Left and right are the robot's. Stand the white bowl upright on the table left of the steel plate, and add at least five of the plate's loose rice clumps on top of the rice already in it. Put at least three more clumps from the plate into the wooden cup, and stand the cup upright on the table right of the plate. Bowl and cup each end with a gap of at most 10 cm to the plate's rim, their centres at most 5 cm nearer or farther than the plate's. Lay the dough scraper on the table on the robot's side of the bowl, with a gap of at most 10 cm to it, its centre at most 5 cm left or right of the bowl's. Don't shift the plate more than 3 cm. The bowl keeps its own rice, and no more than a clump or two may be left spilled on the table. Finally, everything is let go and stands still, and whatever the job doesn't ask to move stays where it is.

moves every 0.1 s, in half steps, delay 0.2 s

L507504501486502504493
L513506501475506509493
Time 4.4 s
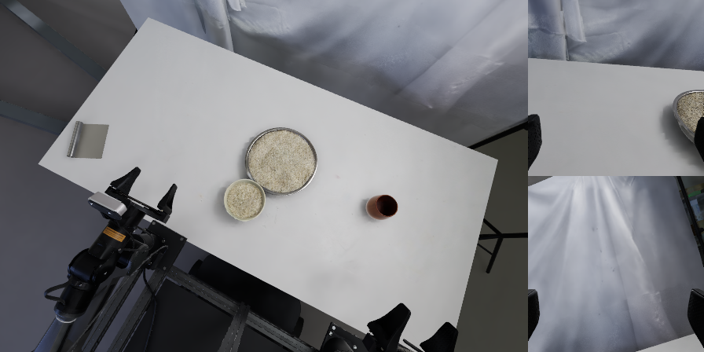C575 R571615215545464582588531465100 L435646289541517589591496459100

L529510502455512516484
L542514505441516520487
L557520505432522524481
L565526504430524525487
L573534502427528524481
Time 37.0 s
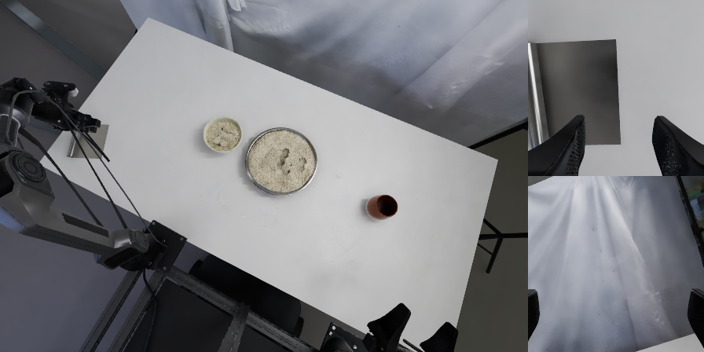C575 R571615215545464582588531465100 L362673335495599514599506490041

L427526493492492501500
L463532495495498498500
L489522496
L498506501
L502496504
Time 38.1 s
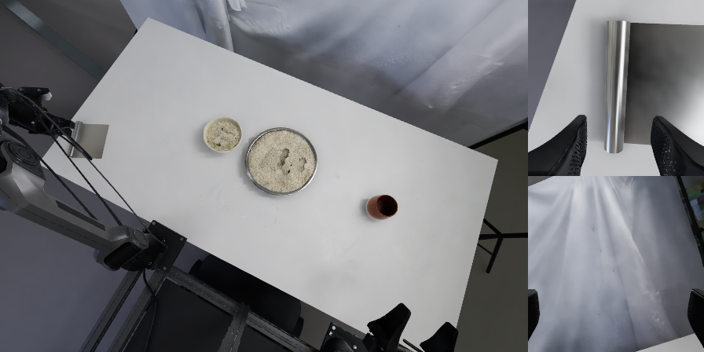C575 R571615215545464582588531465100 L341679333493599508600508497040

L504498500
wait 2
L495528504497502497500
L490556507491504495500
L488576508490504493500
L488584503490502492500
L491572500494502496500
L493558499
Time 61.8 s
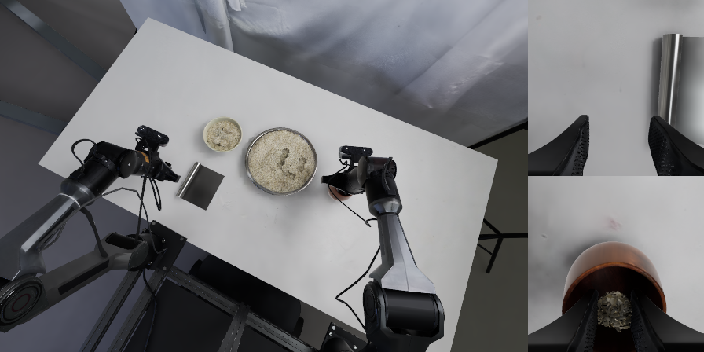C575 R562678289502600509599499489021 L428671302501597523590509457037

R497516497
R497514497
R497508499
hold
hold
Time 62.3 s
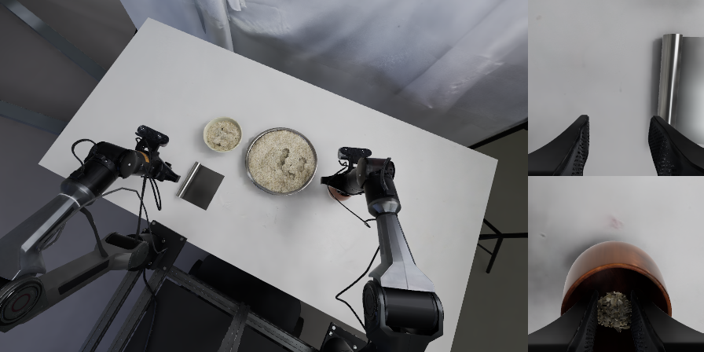C575 R562680289501600508599500489021 L428671302501597523590509457037

hold
hold
R502500499500500500514
R502500499500500500506
hold
hold
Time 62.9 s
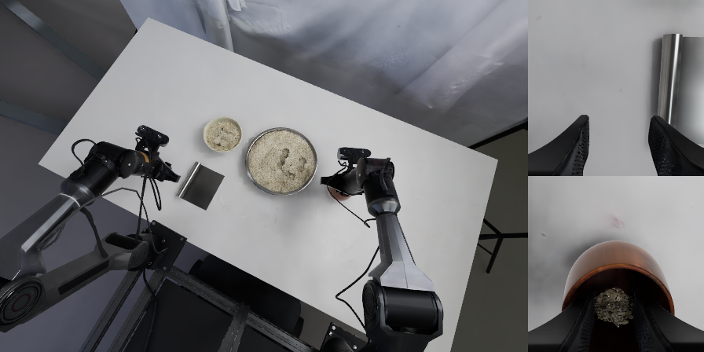C575 R562680289501600508599500489027 L428671302501597523590509457037

R501472497503500501500
R500444496504500500500
R470428520517500499500
R439420545530500498500
R400446576531502497507
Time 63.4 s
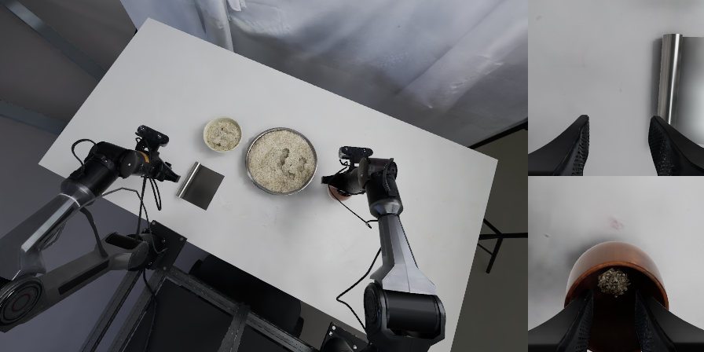C575 R562677289500599510599501489027 L428671302501597523590509457037

R374470596529502496507
R369488603524502496509
R372500601520504495506
R394510585516504497506
R412516568514504496500
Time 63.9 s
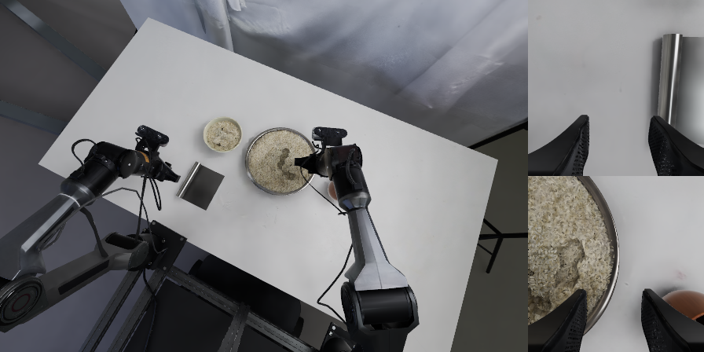C575 R540670305502596528599501490037 L428671302501597523590509457037

R444524541507504497500
R472530521503504497500
R493518508
R501504506
R499492507
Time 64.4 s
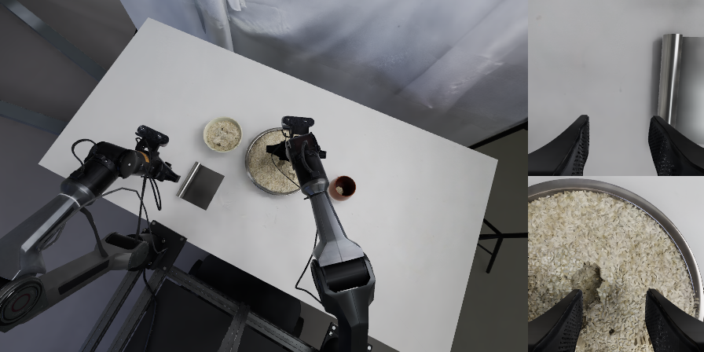C575 R525676315503594533599501489041 L428671302501597523590509457037

R497488508
R499488507
R499488507
R498492505
R499494503
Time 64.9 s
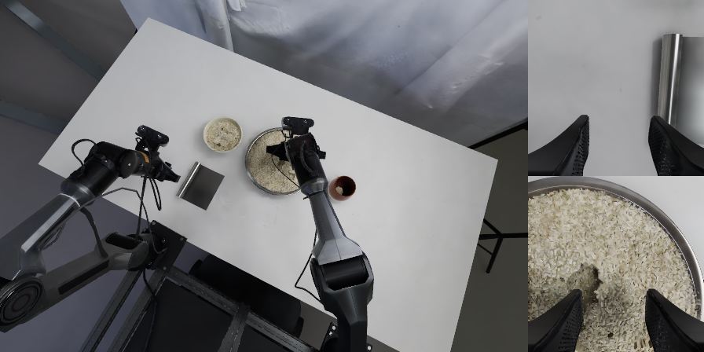C575 R526677316504594533599500488041 L428671302501597523590509457037

hold
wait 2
R496514500498498501500
R493532499494498501500
R494544501494498501500
R495552498494498501500
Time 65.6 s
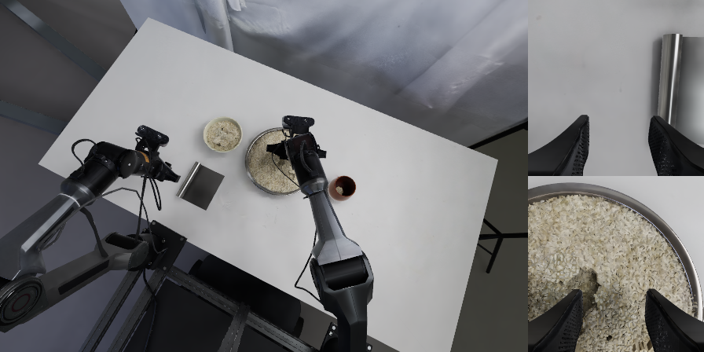C575 R526677316504594534599500488041 L428671302501597523590509457037

R495546498
R497540497
R498530495
R498520495
R499514494496500502494
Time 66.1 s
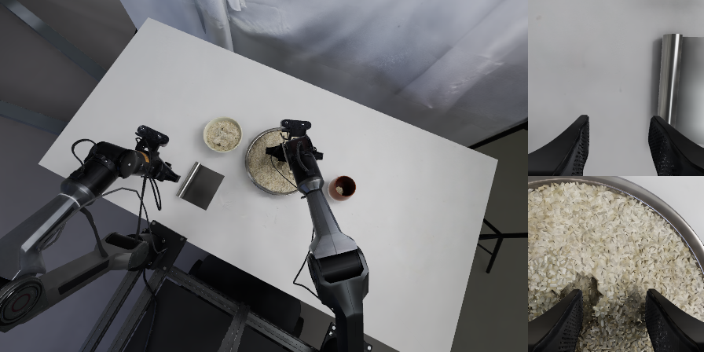C575 R525684317504594533599499489041 L428671302501597523590509457037

R499514494496500502494
R499512494496500502488
R499510494496500502488
R499512492496500502488
R497512493496500502488
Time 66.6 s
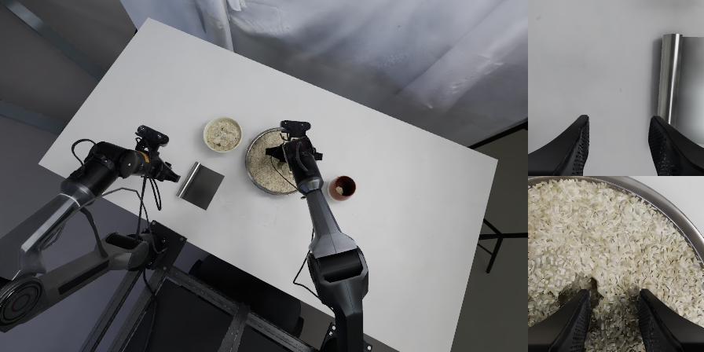C575 R525685317504594533599499489029 L428671302501597523590509457037

R498510495498500501488
R500506496498500501488
R500490496498500501494
R500476496498500501494
R500458496502500499494
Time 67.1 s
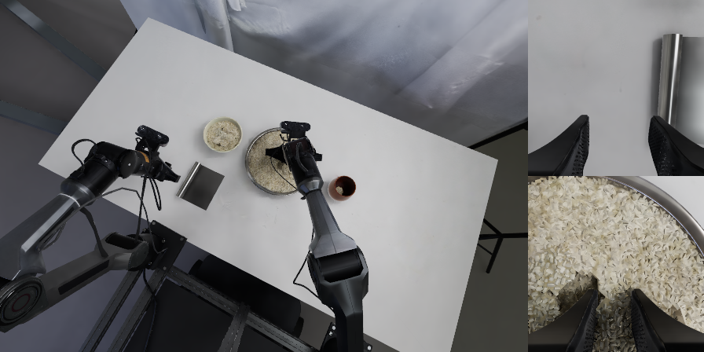C575 R525685317504595532599500489021 L428671302501597523590509457037

R499442498504500498504
R501438502508500499500
R500442504508500499500
R502456505506500499500
R503472503
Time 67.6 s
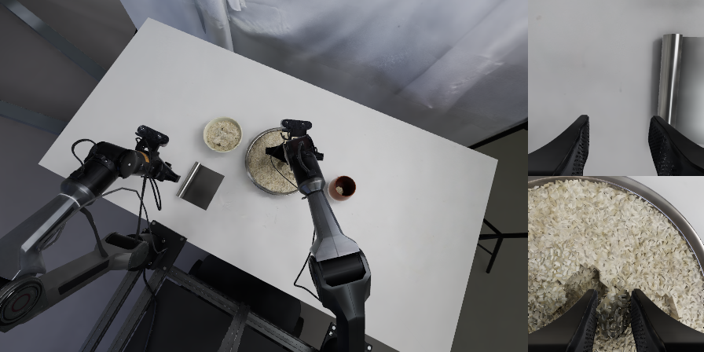C575 R525680316503595532599501488021 L428671302501597523590509457037

R503478503
R502478504
R502478504
R502478504
R502480505
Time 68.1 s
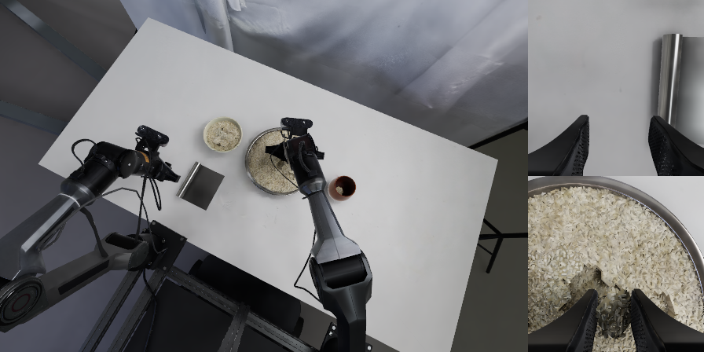C575 R525678316503594533599501488021 L428671302501597523590509457037

R502486504
R503494501
hold
hold
hold
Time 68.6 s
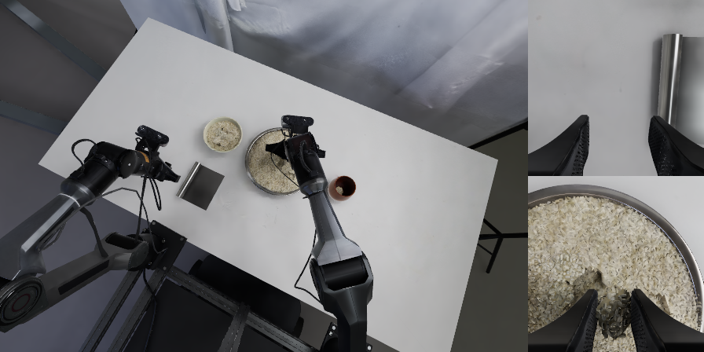C575 R525675316503594534599501488021 L428671302501597523590509457037

hold
R521494484
R544484467497500499500
R579472442494498501500
R612462428493500503500
R632466414489500505500
R636474408485500505500
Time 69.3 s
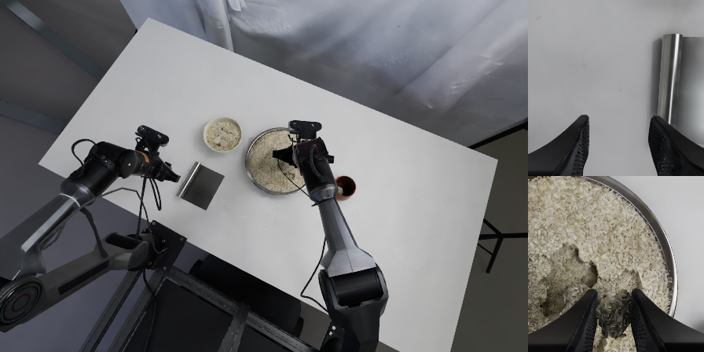C575 R532672309504595531599499489021 L428671302501597523590509457037

R622490415482500504500
R606504419480500505500
R569530438476498504500
R540550458472498506500
R516562477476500506500
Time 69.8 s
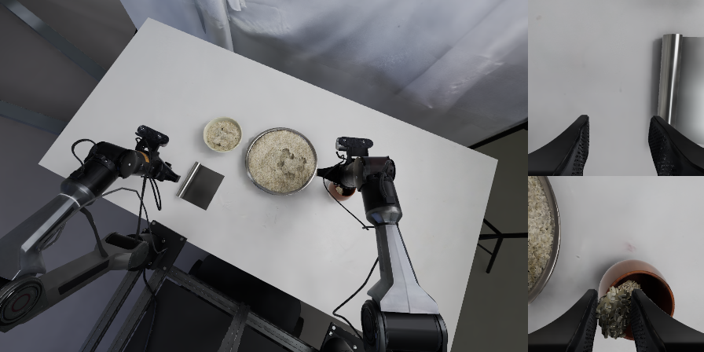C575 R559666292503598521599499489021 L428671302501597523590509457037

R502566490481500506500
R500558500489500505500
R500548504495502504500
R500532504
R500520504
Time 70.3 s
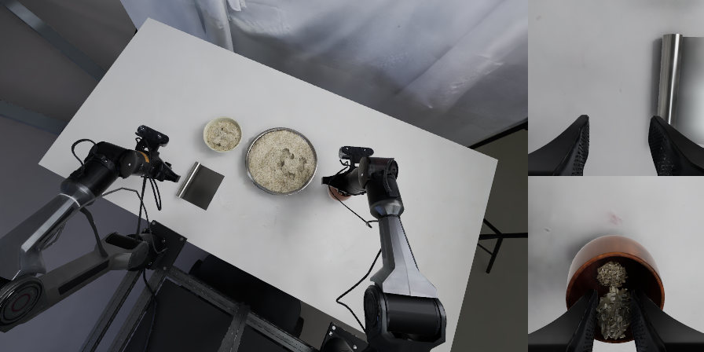C575 R562677288501600508599499490021 L428671302501597523590509457037

R501516502
R500514500
R499514498
R501512497
R502508499
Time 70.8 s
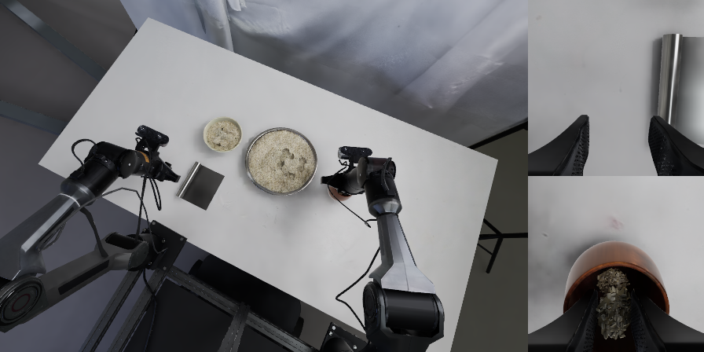C575 R562679289501600509599500490021 L428671302501597523590509457037

R500504500
hold
hold
hold
R500500500500500500514
R500500500500500500505
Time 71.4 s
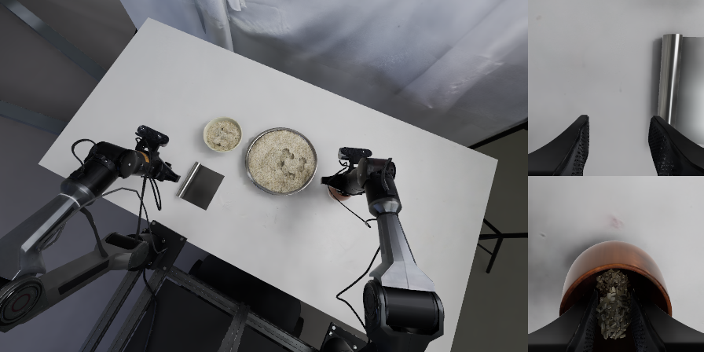C575 R562680289500600508599501489021 L428671302501597523590509457037

hold
hold
R499474498
R500448496504500498500
R474428516517492499500
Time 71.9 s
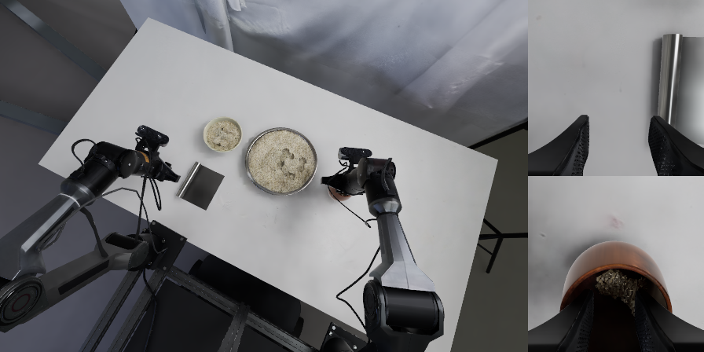C575 R562680289500600508599501489027 L428671302501597523590509457037

R447414537532486499500
R409438565533476500500
R378466584532468503500
R364486592526464504505
R364494596524464505505
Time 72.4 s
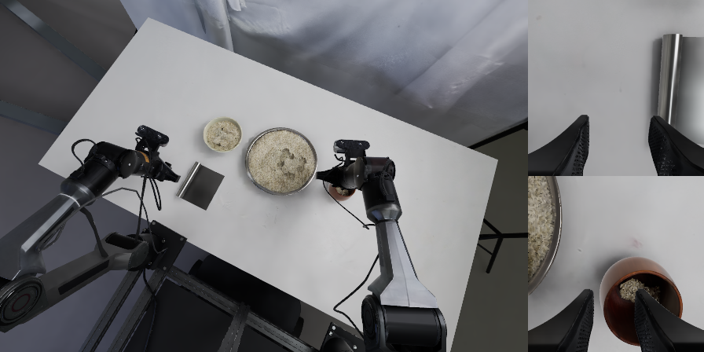C575 R554669294499598521600502496027 L428671302501597523590509457037

R364496596523464503505
R365494594523464503500
R367494590523464503500
R370494587523466503500
R389506570519470503500
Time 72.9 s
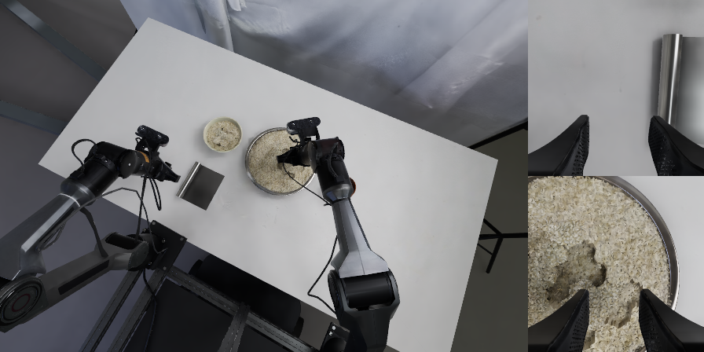C575 R527670315489593535598503522032 L428671302501597523590509457037

R408516554514474502500
R439524530507482501500
R466526513502490499500
R486514504
R492500501
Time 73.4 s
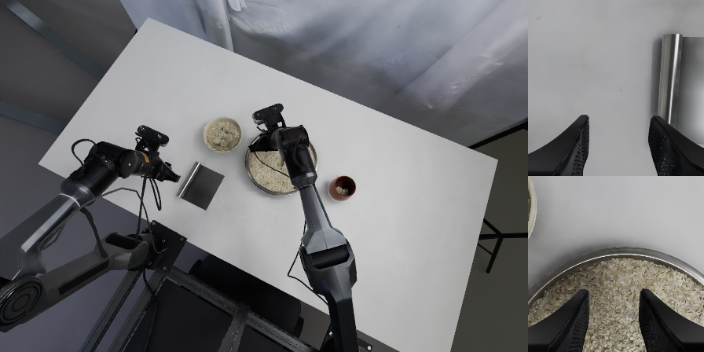C575 R507675328480588543592502539032 L428671302501597523590509457037

R493490499
R493486499
R493486499
R496488500
R498492501
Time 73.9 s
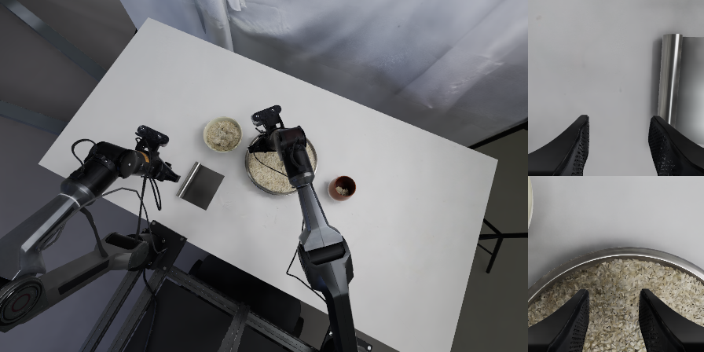C575 R506677328480589542592502539032 L428671302501597523590509457037

R497496499
hold
hold
hold
hold
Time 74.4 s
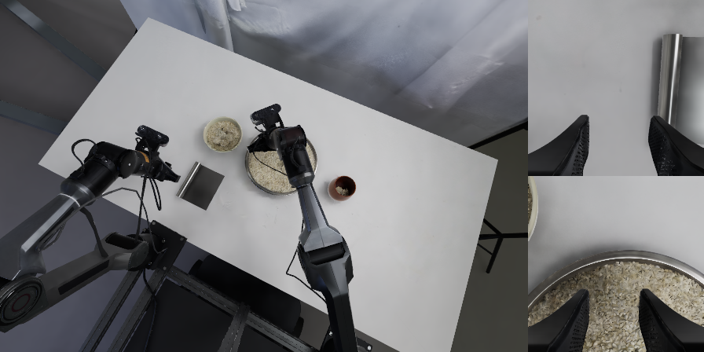C575 R506676328480588543592501540032 L428671302501597523590509457037

hold
R499518498
R499536498
R498544501
R497546503
R498536505
R498528505
R498512505
